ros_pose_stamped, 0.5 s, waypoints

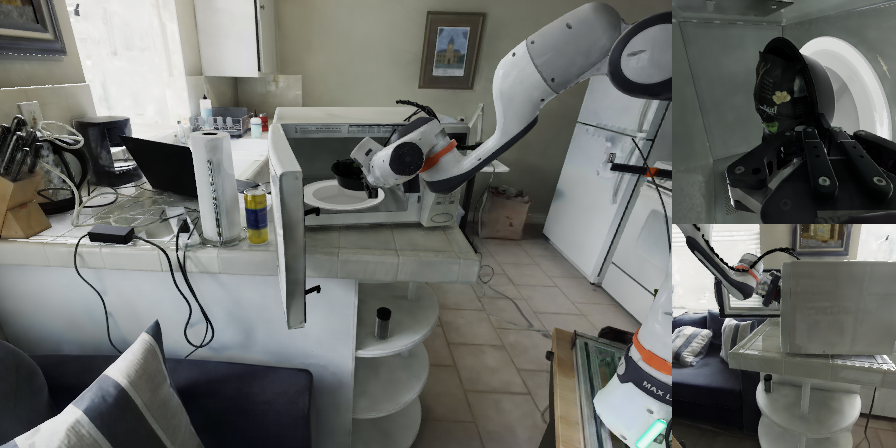R 702 -246 137, 58 -71 -40, -25 32 -92, 10. Camera 288 680 440, 44 -80 -41, -87 -49 2
pose: {position: {x: 0.7020, y: -0.2461, z: 0.1373}, orientation: {x: -0.279, y: 0.789, z: -0.514, w: 0.188}}
gripper: {position: 0.0097}

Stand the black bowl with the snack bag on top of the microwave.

pose: {position: {x: 0.6937, y: -0.2445, z: 0.1406}, orientation: {x: -0.279, y: 0.791, z: -0.513, w: 0.183}}
gripper: {position: 0.0004}
